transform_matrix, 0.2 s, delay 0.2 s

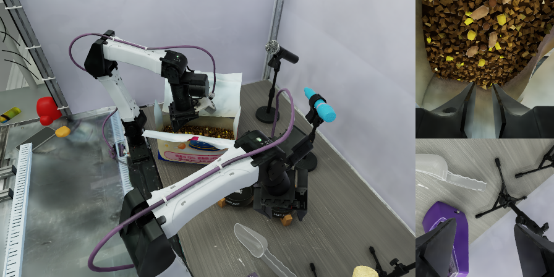R 296 -278 241, 43 -1 -90, 75 -56 36, 71. L 152 196 151, 7 -2 -100, -14 -99 1, 17. Camera 8 -529 843, 24 65 -72, 94 -34 0
right matrix: 0.503 0.747 0.435 0.296 0.831 -0.556 -0.006 -0.278 0.237 0.364 -0.901 0.241; gripper: 0.071
left matrix: 0.987 -0.144 0.070 0.152 -0.143 -0.990 -0.019 0.196 0.072 0.009 -0.997 0.151; gripper: 0.017

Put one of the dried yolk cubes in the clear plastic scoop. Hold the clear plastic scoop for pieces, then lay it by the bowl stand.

right matrix: 0.226 0.941 0.252 0.298 0.973 -0.228 -0.019 -0.301 0.040 0.249 -0.968 0.194; gripper: 0.070
left matrix: 0.990 -0.126 0.063 0.152 -0.126 -0.992 -0.003 0.198 0.063 -0.005 -0.998 0.148
